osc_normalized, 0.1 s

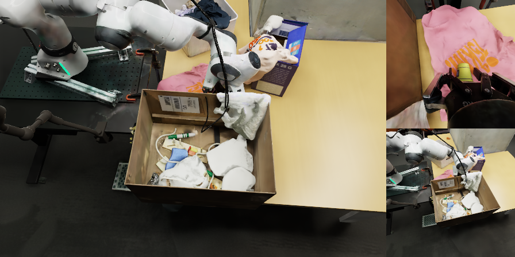R 620 -40 28, -46 7 -88, 13 99 1, 69. Camera 621 -731 1046, -5 46 -89, 99 10 0

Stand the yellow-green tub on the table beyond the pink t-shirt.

[0.000, 0.000, 0.000, 0.001, 0.000, 0.005, -0.56]
